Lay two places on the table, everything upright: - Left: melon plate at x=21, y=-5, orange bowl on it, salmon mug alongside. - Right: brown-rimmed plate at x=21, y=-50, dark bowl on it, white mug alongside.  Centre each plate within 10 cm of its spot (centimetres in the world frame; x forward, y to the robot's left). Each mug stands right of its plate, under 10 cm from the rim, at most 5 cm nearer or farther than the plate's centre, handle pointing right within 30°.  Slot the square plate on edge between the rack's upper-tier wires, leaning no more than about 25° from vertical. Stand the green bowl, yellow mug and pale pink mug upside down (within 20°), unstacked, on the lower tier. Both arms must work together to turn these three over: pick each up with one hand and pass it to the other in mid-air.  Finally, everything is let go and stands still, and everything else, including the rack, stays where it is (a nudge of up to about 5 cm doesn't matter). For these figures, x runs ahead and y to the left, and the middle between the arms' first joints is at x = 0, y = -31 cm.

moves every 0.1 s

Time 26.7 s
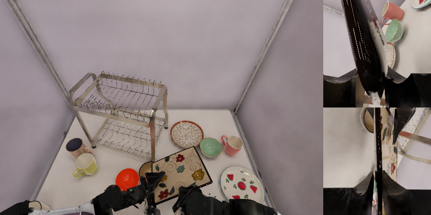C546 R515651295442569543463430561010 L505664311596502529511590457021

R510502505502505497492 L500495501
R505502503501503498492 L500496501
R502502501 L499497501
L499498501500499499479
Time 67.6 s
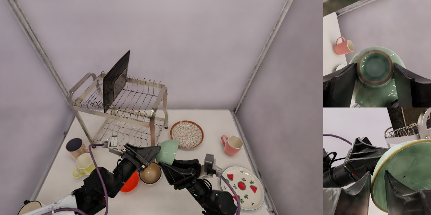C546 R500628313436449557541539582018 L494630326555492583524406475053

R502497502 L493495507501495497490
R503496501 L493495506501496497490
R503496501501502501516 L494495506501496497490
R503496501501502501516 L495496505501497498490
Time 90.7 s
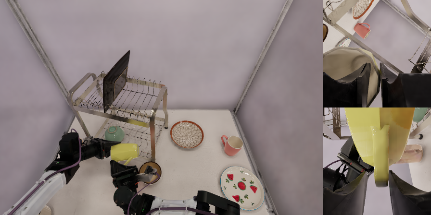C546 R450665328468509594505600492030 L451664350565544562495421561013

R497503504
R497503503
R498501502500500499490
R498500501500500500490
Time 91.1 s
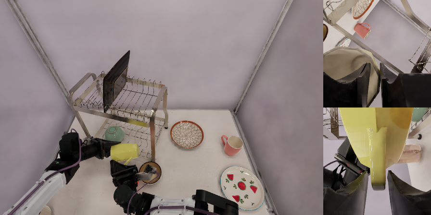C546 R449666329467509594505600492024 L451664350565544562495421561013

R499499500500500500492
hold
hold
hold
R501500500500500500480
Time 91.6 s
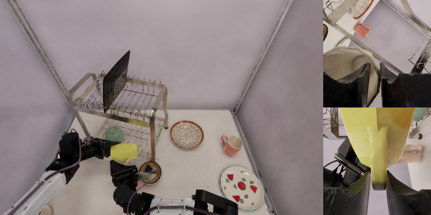C546 R449666329467509594506600492017 L451663350565544562494421561013

R501500500500500500480
R501497500500500501486
R501497500500500501486
R501498500500500501486
R501498500
R501498500
R501498500
R501498500
R501498500
R501498500
R500498500
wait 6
L500501500500500500514
L500501500500500500506
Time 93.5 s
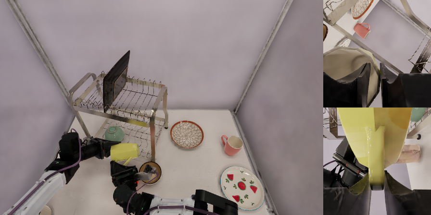C546 R449666329467510594506599492015 L451663350565543562494421561017

L500501500500500500505
R501498500
L500502499
R501498499 L500502499
R501498499 L500502499
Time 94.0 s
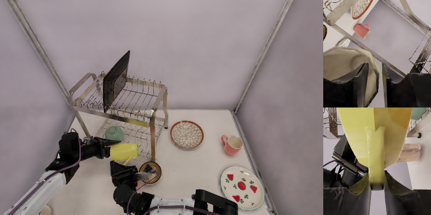C546 R449666329466510594505599491015 L451663350565543562494421561019

L500502499499500500515
L500502499499500500515
L500502499499500500512
hold
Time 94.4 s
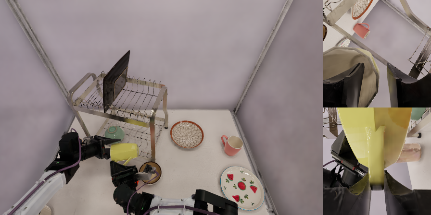C546 R449666329466510594506599492015 L451663350565543562494421561033

hold
hold
L495506490496505499500
L489510481493510498500
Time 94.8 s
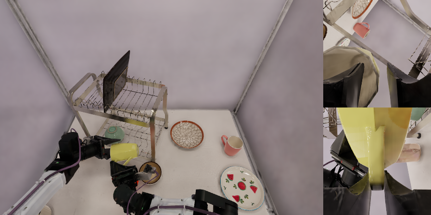C546 R449666329466510594506599492015 L450663349566543561494421561033

R502505500500501496490 L472513480490509497500
R503511500499500493490 L460515482487507497500
R505518500498500485490 L451502493493503499500
R507524499497499479490 L449487504500501500500
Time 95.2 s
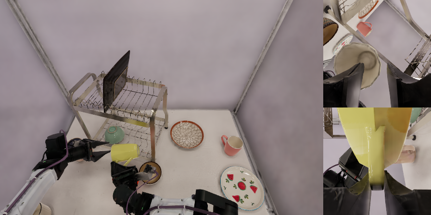C546 R449669329468513594513599491015 L435665348567546559492426567033

R510527498497498471490 L458480508506501502500
R513526498497497466490 L467479509509501503500
R514521500497497463490 L484490503506503502500
R513514502498496462490 L495497499502504501500
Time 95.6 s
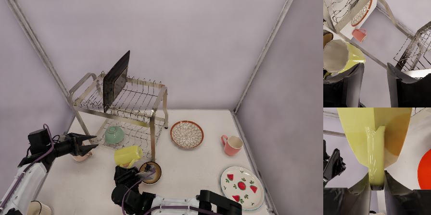C546 R453676328472524593543590490015 L424659352563543565493421560033

R513508504499496461490 L501501496500504500500
R514507504499496460490 L502501496499503499500
R515508504499496459490 L502500497499503499500
R517509504499496459490 L502500497
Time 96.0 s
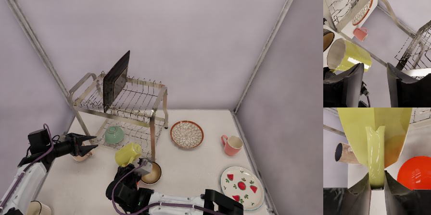C546 R456677328476531592568573493015 L424659351564543564494420560033

R518510505499497458490 L501500498
R519513506499498457490
R518515508500499456490
R518520509500499455490
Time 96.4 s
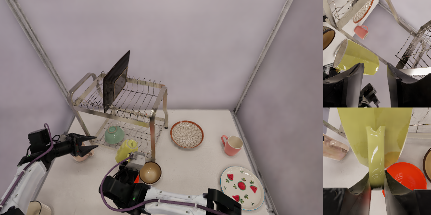C546 R458674328483538591590543499015 L425659351566543562494421561033

R516523510501500456490
R513520510502500460490
R508515511503501467490
R505510511504502474490
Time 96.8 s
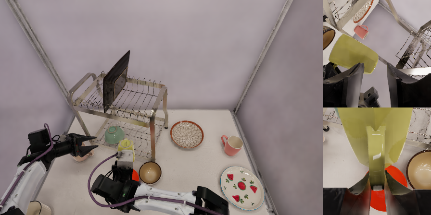C546 R458678330490542590599513504015 L425659351566543562494421561033

R503508510504503481490
R502507509504503486490
R504507508504504490490
R504507507504504492490
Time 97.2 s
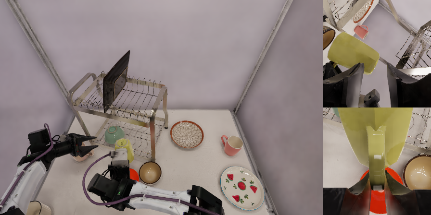C546 R457678331493542590600504506015 L425659351566543562494421561033

R505507506504505493490
R504507506504505494490
R504507506504505495490
R504507506503505495490
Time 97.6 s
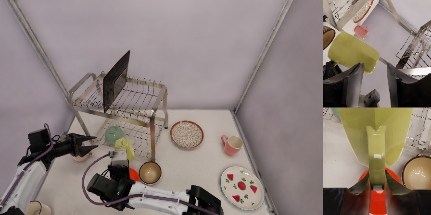C546 R457678331494541591600502505015 L425659351566543562494421561033

R504506505503504496490
R504503503502503497490
R503500502502503499490
R502498501
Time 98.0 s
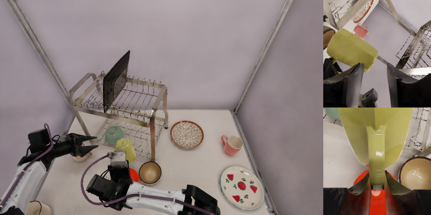C546 R458680332499539592600497503015 L425659351566543562494421561033

hold
hold
hold
hold
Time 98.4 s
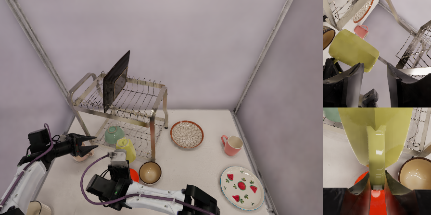C546 R458679332499539592600498502015 L425659351566543562494421561033

hold
R490501511500497506490
R480500523502495510490
R482507535501495509490
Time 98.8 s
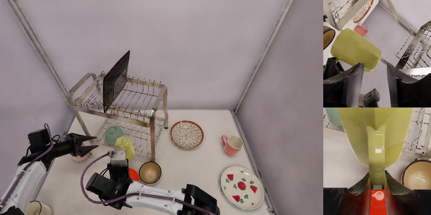C546 R457678334498537593600501501015 L425659351566543562494421561033

R488517543500496505490
R495528544498495500490
R497532542496494498490
R496529539496493498490
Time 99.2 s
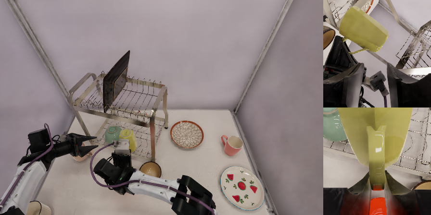C546 R458684349501536593600502498015 L425659351566543562494421561033

R495526538496492498490
R493520540496492499490
R491513542497493501490
R488506543498493503490
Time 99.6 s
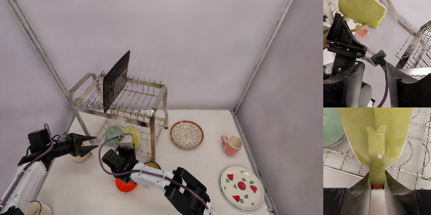C546 R460693361504540592600496498015 L425659351566543562494421561033

R487501541499493504490
R487502539499492504490
R487504537499492503490
R487504535499492503490
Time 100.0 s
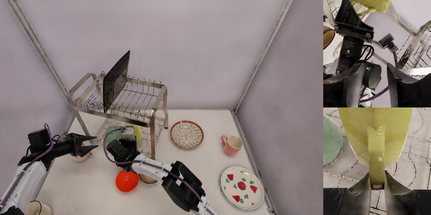C546 R461696373505541591600495497015 L424659351566543562494421561033

R487504535499492503490
R487501534500493504490
R487498535500493505490
R487495534502493506490
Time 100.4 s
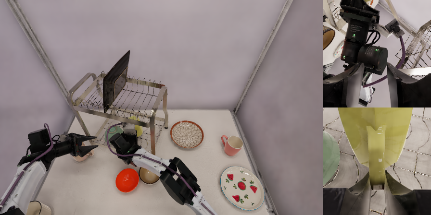C546 R460698382505541591600495497015 L424659351566543562494421561033

R486492534504494507490
R487497524503494506490
R485501517503493506490
R486507508501492505490
